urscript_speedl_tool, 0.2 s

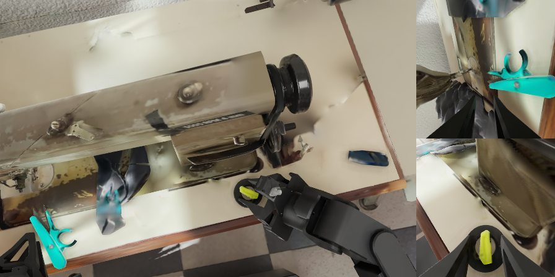R 77 655 70, -69 63 36, 46 0 89, 37. L -296 620 -19, -11 59 80, 4 81 -59, 22. Camera 677, 0 97 25, 100 0 0

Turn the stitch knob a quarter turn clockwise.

speedl(in_tool([0.102, -0.002, -0.072, -0.26, 0.23, -0.13]), a=5) # right
rq_move(159) # right
speedl(in_tool([0.000, 0.000, 0.000, 0.00, 0.00, 0.00]), a=5) # left
rq_move(195) # left
